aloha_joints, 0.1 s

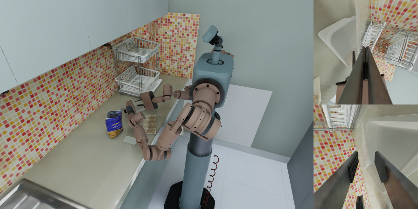R joints -74 97 49 -93 -45 73 151, 569 -162 69, 86 -19 -47, -44 20 -88, 33. L joints -113 -93 143 -75 -51 18 -68, 572 -70 102, 46 -86 -23, 32 -8 94, 0. Camera -70 995 951, 31 -76 -56, -93 -38 0
[-1.965, -1.623, 2.492, -1.304, -0.895, 0.309, -1.182, 0.00, -1.294, 1.693, 0.850, -1.629, -0.781, 1.266, 2.628, 0.40]

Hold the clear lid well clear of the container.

[-1.965, -1.623, 2.492, -1.304, -0.895, 0.309, -1.182, 0.00, -1.304, 1.702, 0.870, -1.624, -0.786, 1.247, 2.621, 0.39]
